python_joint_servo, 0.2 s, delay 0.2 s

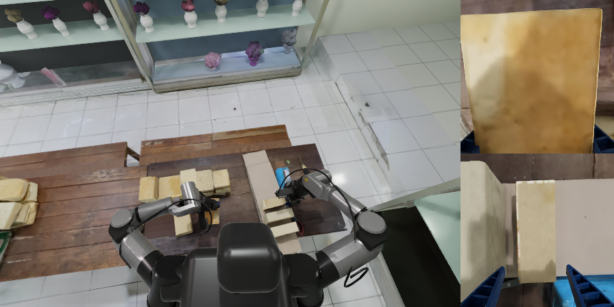R joints -63 -85 72 -96 69 -63 8, 341 -285 164, -7 32 -94, 98 21 0, 58. L joints -55 61 -57 -124 -108 -75 20, 304 117 156, 2 -23 -97, 2 97 -23, 78. Camera 74 8 1259, 45 0 -89, -2 -100 -1
right.servo_j([-1.105, -1.483, 1.259, -1.681, 1.212, -1.101, 0.148])
right.gripper.move(0.058)
left.servo_j([-0.953, 1.073, -0.989, -2.157, -1.877, -1.304, 0.349])
left.gripper.move(0.078)

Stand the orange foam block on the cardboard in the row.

left.servo_j([-0.802, 0.865, -0.618, -2.339, -2.073, -1.370, 0.006])
left.gripper.move(0.036)
